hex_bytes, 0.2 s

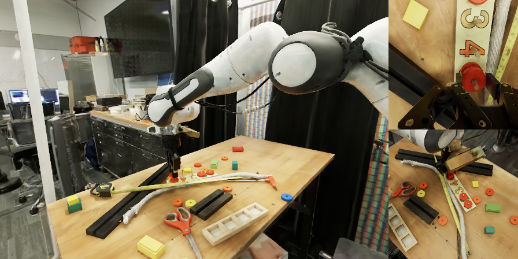R -98 355 727, 2 100 -1, 39 -2 -92, 35. Camera 406, -1 24 97, 100 4 0

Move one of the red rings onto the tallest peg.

7FF806840800800800CCB
